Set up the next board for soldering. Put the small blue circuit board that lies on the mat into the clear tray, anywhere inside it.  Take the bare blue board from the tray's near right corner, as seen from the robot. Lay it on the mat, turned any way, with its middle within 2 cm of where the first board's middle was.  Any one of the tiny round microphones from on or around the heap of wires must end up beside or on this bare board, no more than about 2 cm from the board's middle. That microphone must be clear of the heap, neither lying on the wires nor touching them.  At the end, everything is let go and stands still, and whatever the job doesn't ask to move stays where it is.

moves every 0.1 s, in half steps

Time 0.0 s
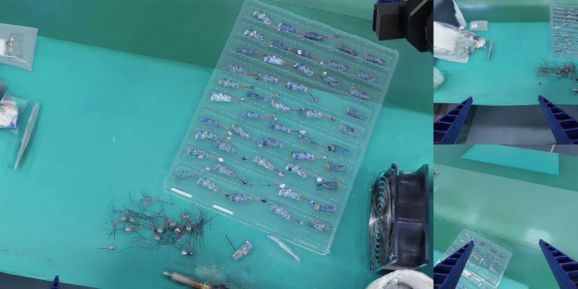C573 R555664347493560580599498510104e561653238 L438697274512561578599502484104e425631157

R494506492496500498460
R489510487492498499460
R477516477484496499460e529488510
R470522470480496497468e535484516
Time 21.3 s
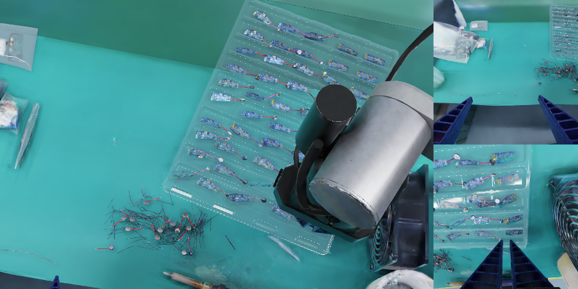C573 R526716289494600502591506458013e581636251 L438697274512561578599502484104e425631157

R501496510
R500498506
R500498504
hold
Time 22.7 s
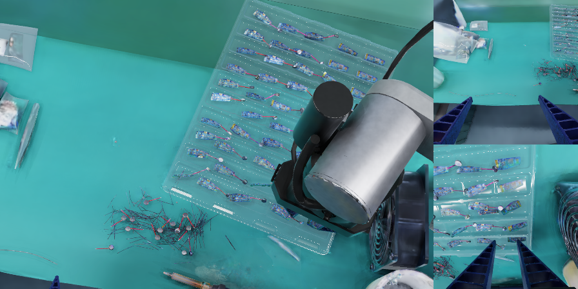C573 R525718292494600503590507457035e579637252 L438697274512561578599502484104e425631157

R478502507
R486496503
R496490500
R510494493498498496500
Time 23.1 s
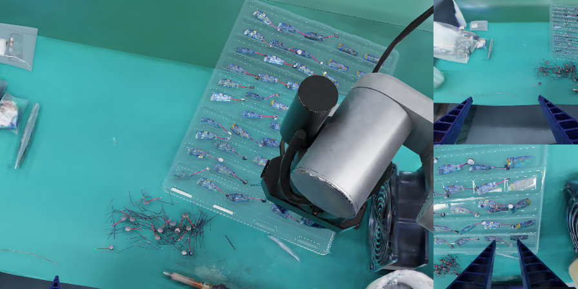C573 R523717292494600502590506458035e577637253 L438697274512561578599502484104e425631157

R517500491497498492500
R521504489496498492500
R515504489496498494500
R515504491498498494500
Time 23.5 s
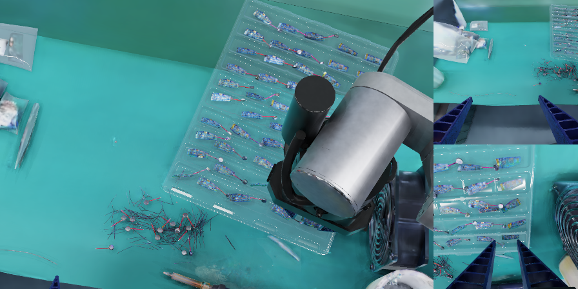C573 R526717291499600500591501459035e577637254 L438697274512561578599502484104e425631157

R512502493
R506506498
R502512498
R500516498
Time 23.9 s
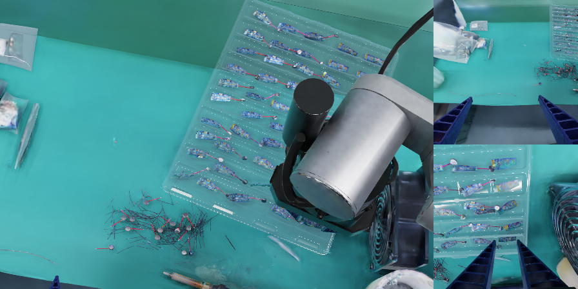C573 R527719291500600500591500459035e577637254 L438697274512561578599502484104e425631157

R500512496
R502506496
R502504496
R502504496
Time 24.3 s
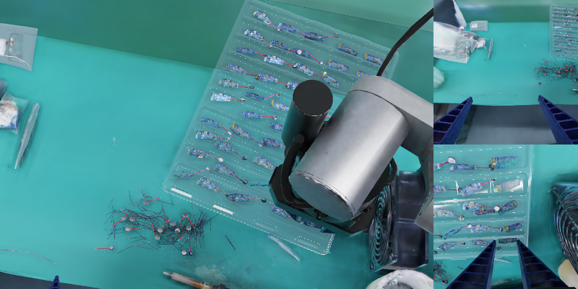C573 R527719291500600500591500459035e577637254 L438697274512561578599502484104e425631157

R502502496
hold
hold
R502502498498500500483
R500502498498500500483
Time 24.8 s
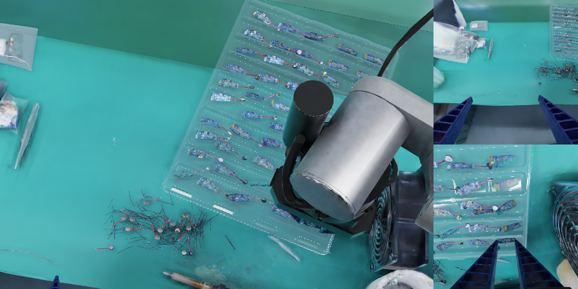C573 R527719290500600500591500459028e577637254 L438697274512561578599502484104e425631157

R498502500500500500490
R498502500500500500492
R498502500500500500492
R498502500500500500492
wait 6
R504494498 L506504502496506504460
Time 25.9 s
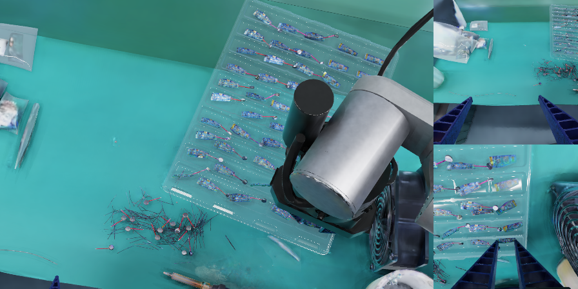C573 R527719290500600499591500459027e577637254 L439697273512562578599502483097e424632158

R508488496 L510508503490512507460
R508466496 L519506509487518511460
R504446498500498500490 L521508513485522513460
R472460494502494500490 L523506515487524513460e453534549
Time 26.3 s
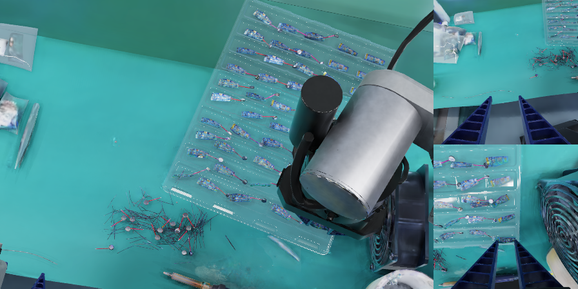C573 R528713289501600499592499460027e579635254 L442700274516571569595507470035e418637164

R441482484502492502490 L521508513487522513471e455532553
R434494476500492502490 L519506511489518511486
R440498478500492500490 L519504511489518509500
R438502478500492500490e463498520 L519506509489518511500
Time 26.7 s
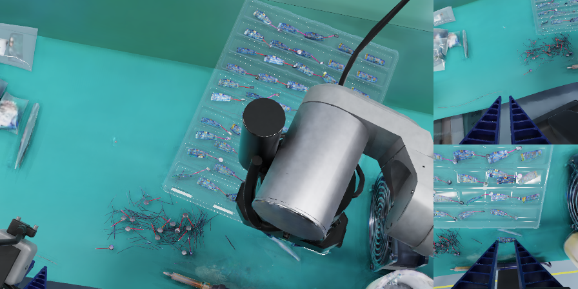C573 R516712284500600499594500465027e572637256 L445702276519579559589511457014e411643174

R445504479500494500490e467496520 L517504509491516511500
R461502488 L512504505492512506500
R471512490502498500490 L510506505492510504500
R478518493 L508508503492510506500
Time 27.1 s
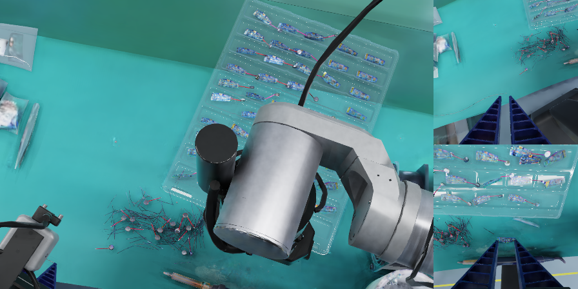C573 R508714281500600500595500468027e567637258 L448703277519583552585513448014e409647182

R481520491 L508506505494510506500
R486516495500498500490e490496507 L506506504494508504500
R488512495e493494508 L506504502496506502500
R492506501 L504502502498506502500
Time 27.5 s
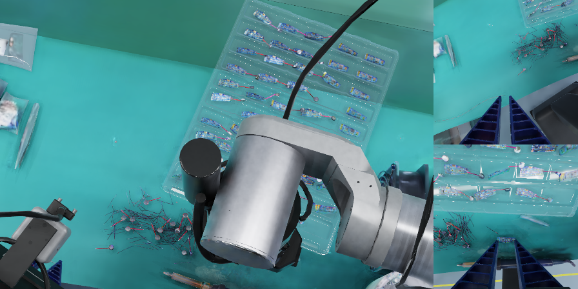C573 R505717280500600500595500469027e565637259 L449704278520585548582513444014e408649187

R494506500 L504504500496506502500
R496508500 L504504502496506504500
R496510500 L504504502496506504500
R496512498 L504504502496504504500
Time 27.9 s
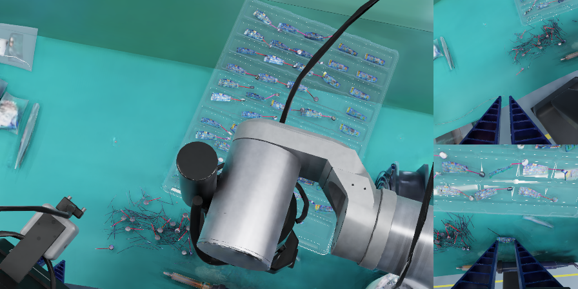C573 R505719280500600500595500469027e564638259 L450705278519587545579514440014e408650190

R496510500 L504504502496504502500
R498504498 L504502502
hold
hold
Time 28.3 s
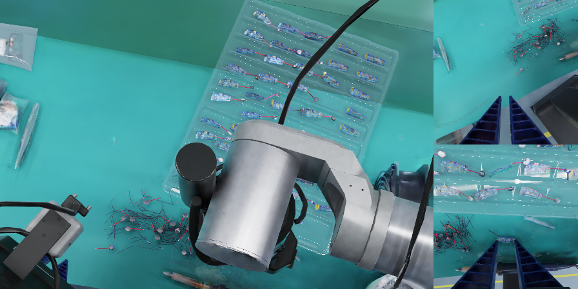C573 R504720279500600500595500469027e563638259 L450705278520588544578513439014e408651192

hold
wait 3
R498496500500500500514 L502504500498504502500
R498492500500500500514 L504506502494506504500
R500476500500500500510 L510508503490510507500
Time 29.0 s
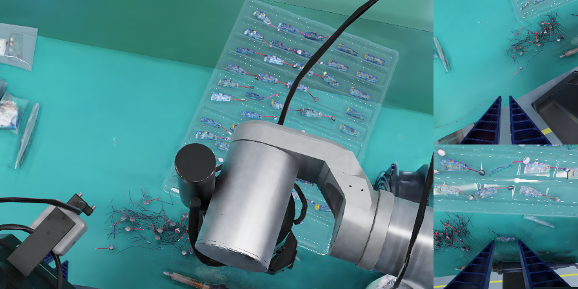C573 R505719279501600499595499469039e564638259 L451706278518589541576513436014e408651196

R500462504 L516510507489514509500
R511450521 L521514509487520511500
R524444533 L525516510483524513500
R535446544 L525516510483524513500
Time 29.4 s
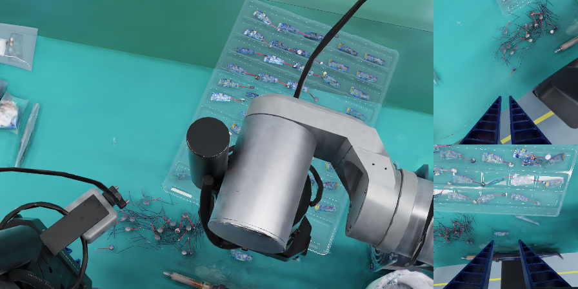C573 R508710283501600499595499469040e567634261 L454709279515595528564512424014e409654209

R537452546 L525516512485522513500
R528468532e525462518 L516512507489514509500
R528468532e525458518 L516512507489516509500e500494562
R537462540 L518516507485520511500e501488574
